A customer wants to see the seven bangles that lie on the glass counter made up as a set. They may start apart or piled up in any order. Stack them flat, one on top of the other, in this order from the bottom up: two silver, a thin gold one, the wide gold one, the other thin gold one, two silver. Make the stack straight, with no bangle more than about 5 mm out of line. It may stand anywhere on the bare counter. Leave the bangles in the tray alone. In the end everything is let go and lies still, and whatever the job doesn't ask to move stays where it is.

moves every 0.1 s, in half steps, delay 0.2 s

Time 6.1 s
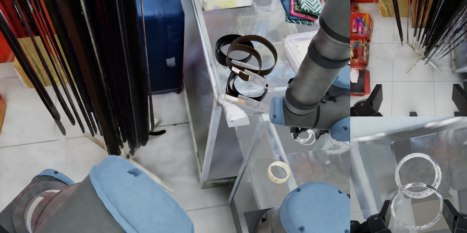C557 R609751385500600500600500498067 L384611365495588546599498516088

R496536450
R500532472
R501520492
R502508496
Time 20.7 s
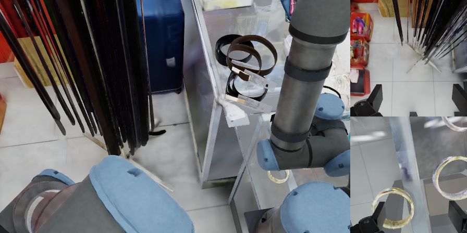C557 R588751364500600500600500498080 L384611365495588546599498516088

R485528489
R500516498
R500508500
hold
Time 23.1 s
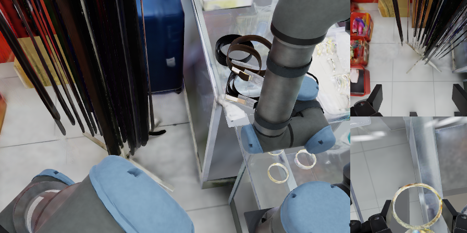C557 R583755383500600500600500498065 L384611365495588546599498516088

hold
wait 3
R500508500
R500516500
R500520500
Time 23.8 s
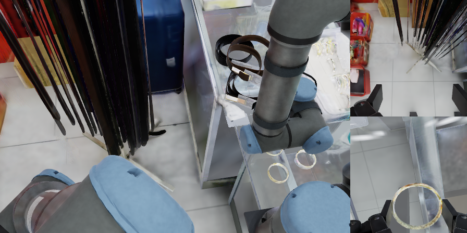C557 R583757384500600500600500498065 L384611365495588546599498516088

R500518500
R500512500
R500508502
R500504502500500500515
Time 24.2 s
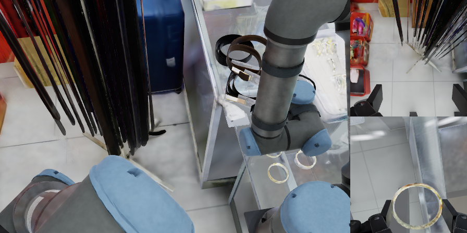C557 R583760384500600500600500498065 L384611365495588546599498516088

R500502502500500500515
R500500500500500500515
R500500500500500500506
hold
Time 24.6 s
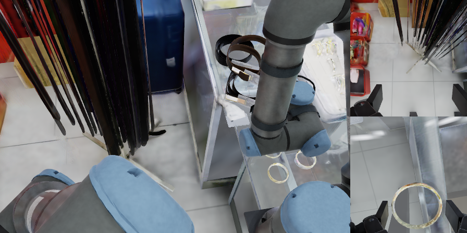C557 R583760384500600500600500498080 L384611365495588546599498516088

hold
R500488500
R500476500
R502458472
R503450444
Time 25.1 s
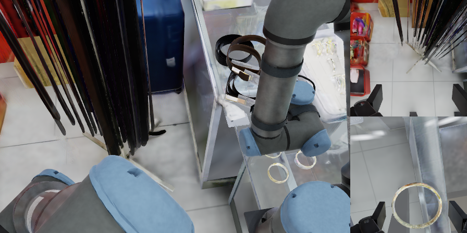C557 R583760384500600500600500498080 L384611365495588546599498516088

R505464409
R506484399
R505512409
R504526429
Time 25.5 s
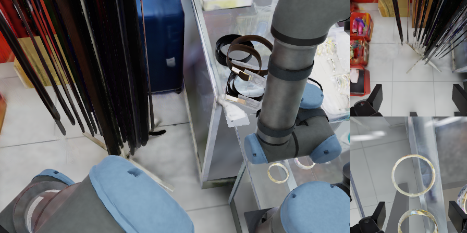C557 R583752373500600500600500498080 L384611365495588546599498516088

R501532466
R501526484
R500514500
R500506498
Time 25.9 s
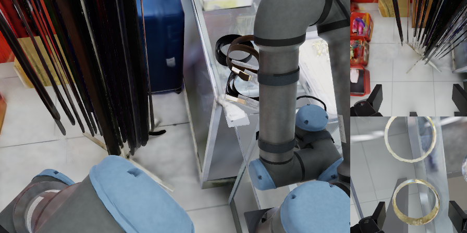C557 R584757362500600500600500498080 L384611365495588546599498516088

hold
hold
hold
hold
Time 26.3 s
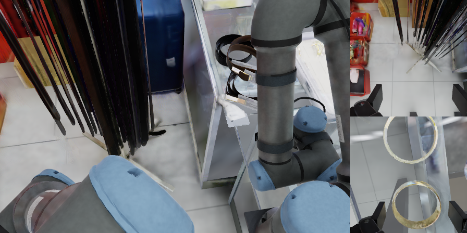C557 R584758362500600500600500498080 L384611365495588546599498516088

R500506500
R500512500
R500514500
R500512500
R500506502500500500476
R498502502500500500476
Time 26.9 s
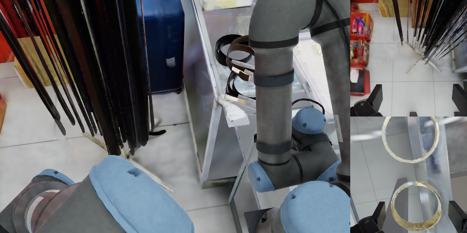C557 R584760361500600499600500498080 L384611365495588546599498516088

R500500502500500500477
R500496502502500500490
R500498502502500500490
R500500500500500500490
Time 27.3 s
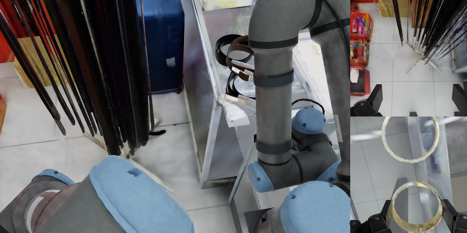C557 R584759361500600499600500498066 L384611365495588546599498516088

hold
hold
hold
hold
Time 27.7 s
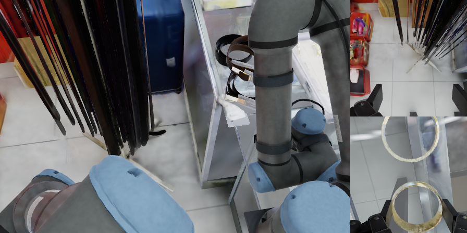C557 R584760361500600499600500498066 L384611365495588546599498516088

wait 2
R500488500
R500478500
R519458508
R538450517
R575456536
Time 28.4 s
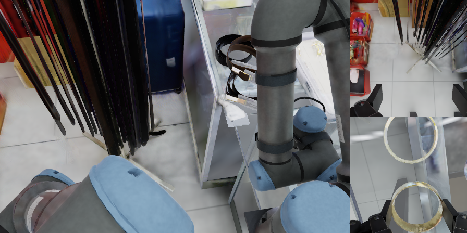C557 R585756362500600499600500498066 L384611365495588546599498516088

R596474548
R600492548
R586498541
R558504525
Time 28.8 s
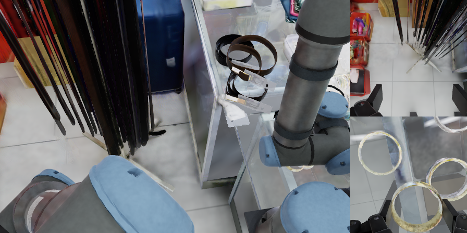C557 R600750370500600500600500498066 L384611365495588546599498516088

R540504519
R515504507
R506504501
R498502496
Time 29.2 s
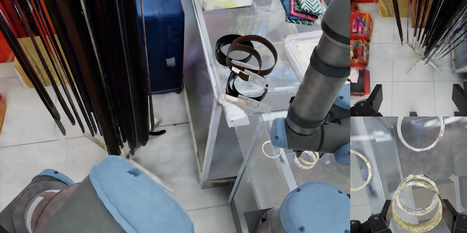C557 R608750373500600500600500498066 L384611365495588546599498516088

R500502496
R500502498
hold
R498510498
R498516498
R498520498
R500518500
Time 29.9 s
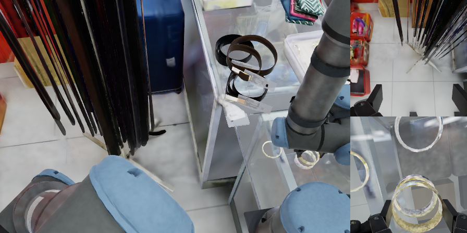C557 R609752373500600499600500498066 L384611365495588546599498516088

R500514502
R500508502
R500504500500500500514
R500502500500500500514
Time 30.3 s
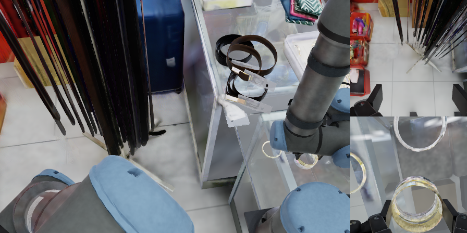C557 R609754373500600499600500498066 L384611365495588546599498516088

R500502500500500500514
R500500500500500500506
hold
hold
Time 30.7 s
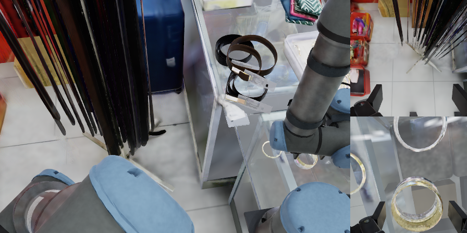C557 R609755373500600499600500498079 L384611365495588546599498516088

R500488500
R500476500
R477456510
R453446520
R411458538
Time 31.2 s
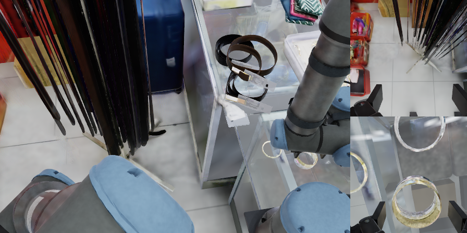C557 R608752373500600499600500498079 L384611365495588546599498516088

R388478547
R387520543
R409546538
R448566522
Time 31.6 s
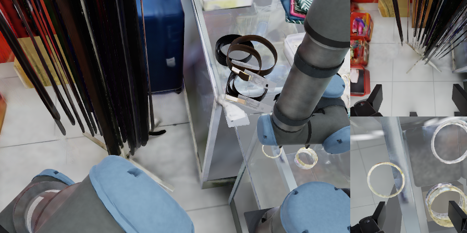C557 R590746381500600499600500498079 L384611365495588546599498516088

R471566512
R494550500
R496534500
R500512500
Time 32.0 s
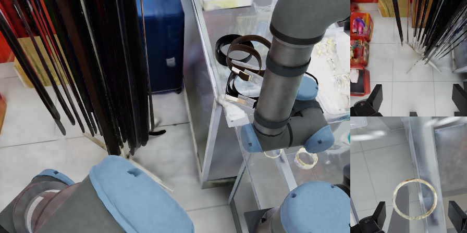C557 R583758384500600499600500498079 L384611365495588546599498516088

R500506500
hold
hold
R500504500
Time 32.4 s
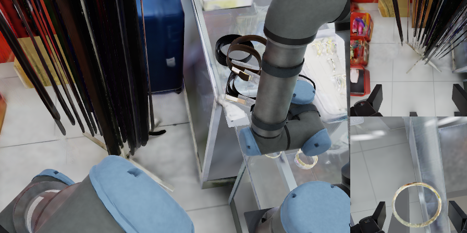C557 R583760384500600499600500498079 L384611365495588546599498516088

R500508500
R500506500500500500476
R500502502500500500476
R500500502500500500477
R500500500500500500490
R500500500500500500491
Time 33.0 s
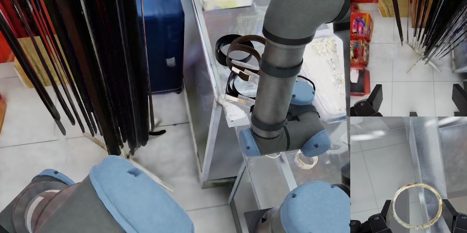C557 R583761384500600499600500498065 L384611365495588546599498516088

R500500500500500500491
R500488500
R500476500
R514448495
R529428490
R572434472
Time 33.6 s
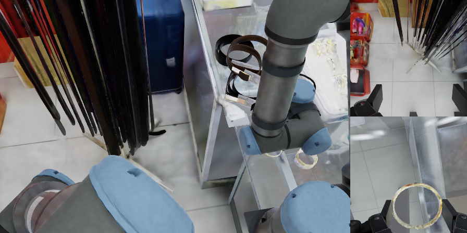C557 R583758384500600499600500498065 L384611365495588546599498516088

R603454459
R613482455
R597492462
R566502474
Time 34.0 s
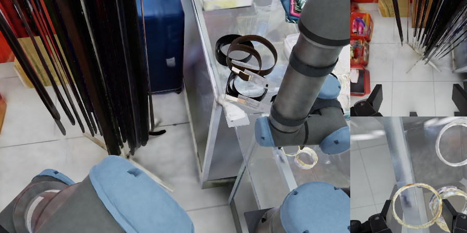C557 R596748379500600499600500498065 L384611365495588546599498516088

R545504482
R517504493
R508502497
hold
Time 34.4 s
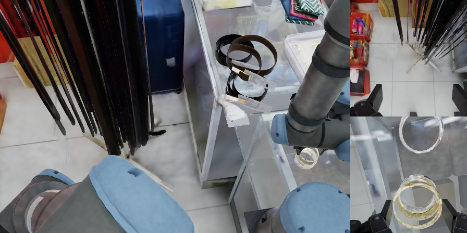C557 R608748374500600499600500498065 L384611365495588546599498516088

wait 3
R500508500
R500514498
R500518498
R500516500
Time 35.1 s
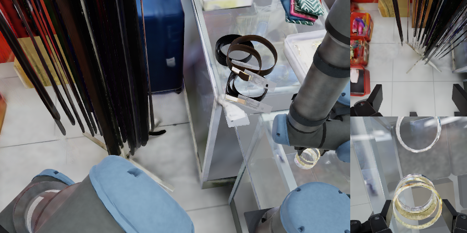C557 R609749374500600499600500498065 L384611365495588546599498516088

R500514500
R500510502
R500504500500500500515
R500502502500500500515
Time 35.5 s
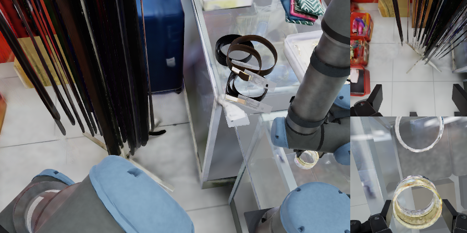C557 R609751373500600499600500498065 L384611365495588546599498516088

R500500500500500500515
R500500500500500500506
hold
hold
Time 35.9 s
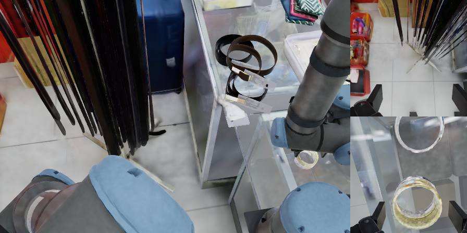C557 R609752374500600499600500498080 L384611365495588546599498516088

R500486502
R500474506
R504470548
R505476586
R508494622
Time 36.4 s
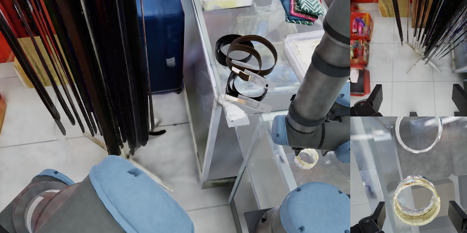C557 R609749375500600499600500498080 L384611365495588546599498516088

R506510624
R506542592
R503560556
R501556518
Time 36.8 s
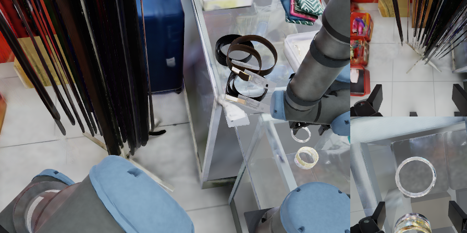C557 R610750397500600499600500498080 L384611365495588546599498516088

R501538510
R500518500
R500508502
hold
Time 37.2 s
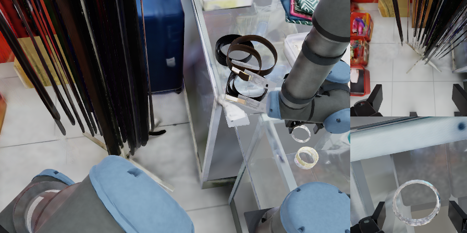C557 R610758399500600499600500498080 L384611365495588546599498516088

hold
R500504502
R500508502
R500506502502500500476
R500502502502500500476
R500500500500500500477
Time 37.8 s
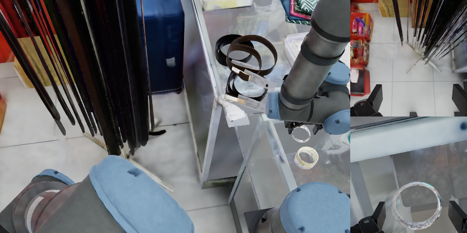C557 R610759399500600499600500498079 L384611365495588546599498516088

R500500498500500500491
R500500498500500500491
R500500498500500500491
hold
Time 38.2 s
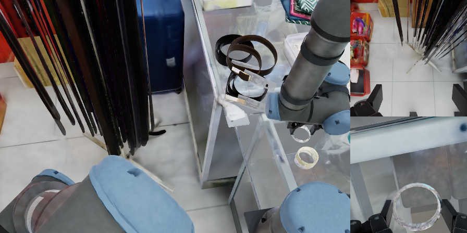C557 R610759399500600500600500498065 L384611365495588546599498516088

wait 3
R500490500
R500478500
R499450490
R498430478
